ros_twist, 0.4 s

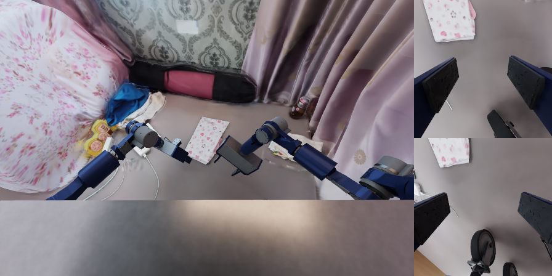R 441 -74 247, 6 30 -95, -54 -79 -29, 86. L 482 109 253, 10 -39 -91, -54 -79 28, 61. Base. Camera 118 0 1042, 50 1 -86, 0 -100 -1

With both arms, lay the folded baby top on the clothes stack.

right_twist: {linear: {x: 0.000, y: 0.000, z: 0.000}, angular: {x: 0.00, y: 0.00, z: 0.00}}
right_gripper: {position: 0.086}
left_twist: {linear: {x: 0.000, y: 0.000, z: 0.000}, angular: {x: 0.00, y: 0.00, z: 0.00}}
left_gripper: {position: 0.060}
cmd_vel: {linear: {x: 0.044, y: -0.024}, angular: {z: 0.033}}
